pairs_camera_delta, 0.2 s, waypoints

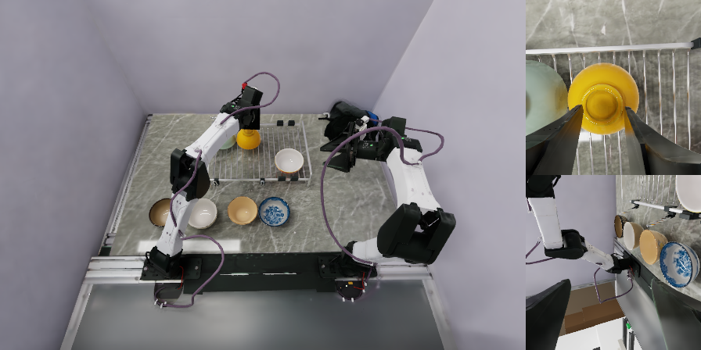R 205 -65 721, -89 -17 43, 31 48 82, 86. L -60 -213 946, 0 -27 96, 100 4 1, 44. Camera 855, 2 -51 -86

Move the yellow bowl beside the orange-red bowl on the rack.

R: position x=-1 y=-1 z=+0 rotation rx=+0.3 ry=-0.2 rz=-0.1 grip=+1 | L: position x=-1 y=-2 z=-2 rotation rx=+0.1 ry=+0.2 rz=+0.0 grip=-1
